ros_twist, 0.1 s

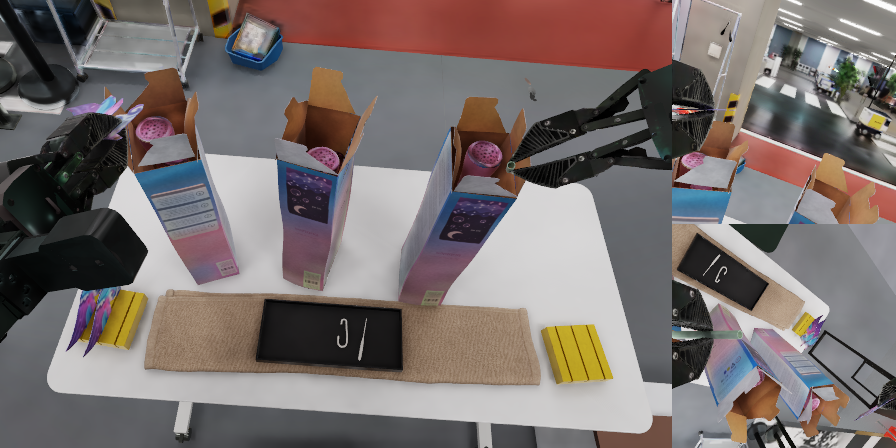R 452 -217 562, 12 69 -71, 85 30 44, 7. L 478 212 568, 95 -16 -27, -31 -33 -89, 1. Camera 156 2 937, 50 -5 -86, -1 -100 5

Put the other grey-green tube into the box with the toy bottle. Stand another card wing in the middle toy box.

right_twist: {linear: {x: 0.087, y: -0.017, z: 0.022}, angular: {x: 0.55, y: 0.32, z: -0.51}}
right_gripper: {position: 0.000}
left_twist: {linear: {x: 0.075, y: -0.188, z: 0.097}, angular: {x: -0.88, y: 0.32, z: 0.25}}
left_gripper: {position: 0.000}
